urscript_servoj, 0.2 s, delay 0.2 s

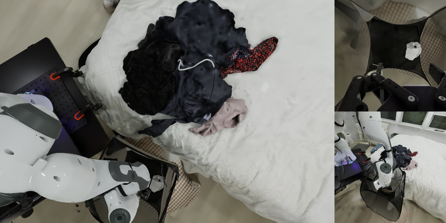R joints -48 47 -20 -116 40 157 40, 170 -536 108, 0 0 -100, 62 -78 0, 87. Camera 476 -345 1136, 2 3 -100, 84 -54 0
servoj([-0.8433, 0.8278, -0.3574, -2.0257, 0.6905, 2.7334, 0.7028])
rq_move(1)

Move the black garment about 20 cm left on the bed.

servoj([-0.7299, 0.6587, -0.4787, -2.1211, 0.6161, 2.6430, 0.7673])
rq_move(0)
